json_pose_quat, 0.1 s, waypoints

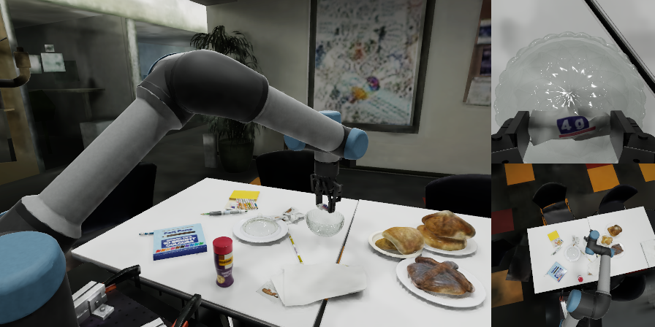R 791 -141 99, 1 -1 -100, -53 -85 0, 53. Camera -107 -450 517, 79 55 -28, 56 -83 -3
{"arm": {"position": [0.791, -0.141, 0.099], "rotation": [0.001, 0.962, -0.273, 0.006], "gripper": 0.053}}

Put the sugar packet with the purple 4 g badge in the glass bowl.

{"arm": {"position": [0.794, -0.144, 0.057], "rotation": [0.001, 0.963, -0.271, 0.005], "gripper": 0.043}}
